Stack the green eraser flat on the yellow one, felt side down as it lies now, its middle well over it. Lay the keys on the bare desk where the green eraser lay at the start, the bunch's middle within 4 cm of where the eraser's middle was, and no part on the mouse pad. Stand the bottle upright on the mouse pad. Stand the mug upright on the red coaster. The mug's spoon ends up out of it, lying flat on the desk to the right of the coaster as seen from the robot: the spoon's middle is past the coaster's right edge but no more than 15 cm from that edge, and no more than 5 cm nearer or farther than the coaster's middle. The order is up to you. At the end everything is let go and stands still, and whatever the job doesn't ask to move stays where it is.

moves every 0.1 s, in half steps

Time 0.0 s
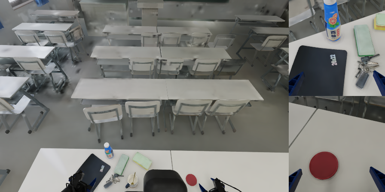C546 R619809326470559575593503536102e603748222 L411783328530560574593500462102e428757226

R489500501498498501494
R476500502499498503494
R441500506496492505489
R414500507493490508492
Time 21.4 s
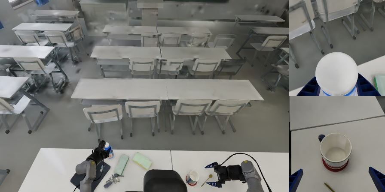C546 R620801335430570512517500598100e636719279 L429803389528557577594500465046e425769272

L502500499500500500460
L500500500500500500460
L500488500
L500476500
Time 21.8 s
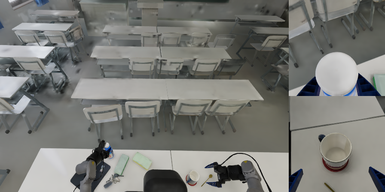C546 R620801335430570512517500598100e636719279 L429803389529558577594500465046e424769272

L498466501
L497466502
L497478502
L498488504
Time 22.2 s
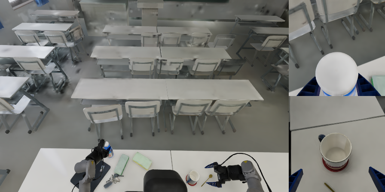C546 R620801335430570512517500598100e636719279 L429798389528558577594500465046e423768272

L498494504
L498494504
L498494504
L499494503
L499496503
hold
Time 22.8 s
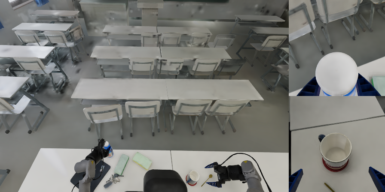C546 R620801335430570512517500598100e636719279 L429798389528557577594500465046e423768272

hold
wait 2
L484498484
L469496469
L443498445
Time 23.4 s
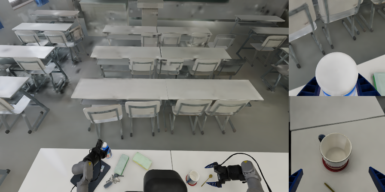C546 R620801335430570512517500598100e636719279 L425796385529557577594500465046e421767269

L431498431
L422498423
L424498423
L425502425
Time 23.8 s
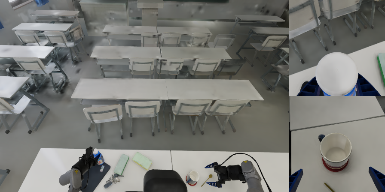C546 R620801335430570512517500598100e636719279 L410795371529556577594501465046e417764258

L424508428
L447524447
L467538466
L488536484
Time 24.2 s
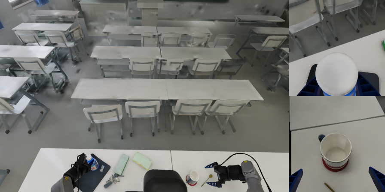C546 R620801335430570512517500598100e636719279 L401800361528557577594501465046e416762253

L496528493
L502516499499500498535
L504508500499500498535
L504504500499500498529
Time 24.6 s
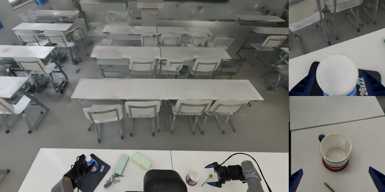C546 R620801335430570512517500598100e636719279 L400802361528557577594501466075e417762253

L503504498499500498509
L503504498
L505506497
L503506498
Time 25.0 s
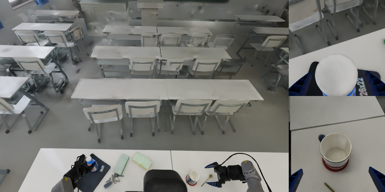C546 R620801335430570512517500598100e636719279 L400802361528557577594500466080e417762253

L502504499
hold
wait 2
L494486481
L487470461
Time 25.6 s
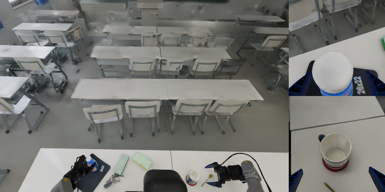C546 R620801335430570512517500598100e636719279 L400801359529557577594499465080e417762250

L480450429
L483436406
L539464415496500505500
L596494434491500505500
